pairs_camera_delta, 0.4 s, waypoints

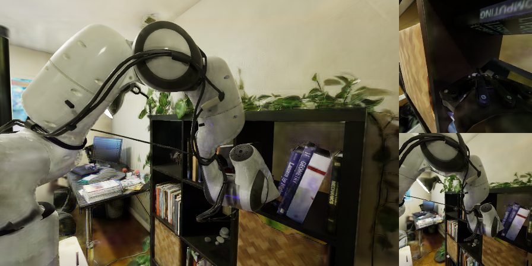R 294 262 686, 50 60 62, 45 -79 41, 0. Camera 327, 2 -100 -7

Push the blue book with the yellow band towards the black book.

position x=-3 y=+0 z=+2 rotation rx=+0.1 ry=+0.0 rz=+0.1 grip=+1
